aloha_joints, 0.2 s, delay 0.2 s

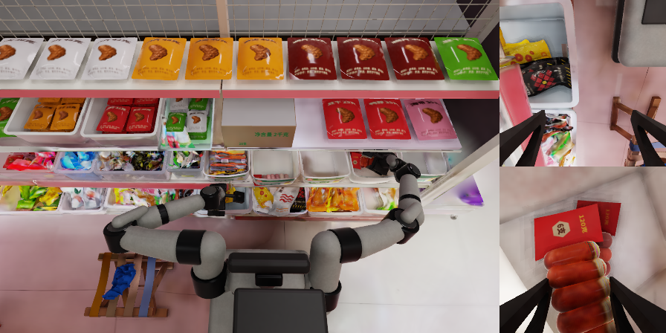R joints -49 61 -50 -53 16 -13 -50, 521 -483 477, 45 25 -86, 85 -42 32, 56. L joints -55 73 -75 -141 -7 57 -58, 309 186 474, 1 0 -100, -100 0 -1, 89. Camera -106 33 1592, 47 2 -88, 2 -100 -1
[-0.952, 1.271, -1.301, -2.455, -0.127, 0.999, -1.009, 0.99, -0.854, 1.058, -0.876, -0.920, 0.286, -0.224, -0.878, 0.63]

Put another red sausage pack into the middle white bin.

[-0.952, 1.271, -1.301, -2.455, -0.127, 0.999, -1.009, 0.99, -0.855, 1.060, -0.883, -0.921, 0.286, -0.222, -0.878, 0.27]
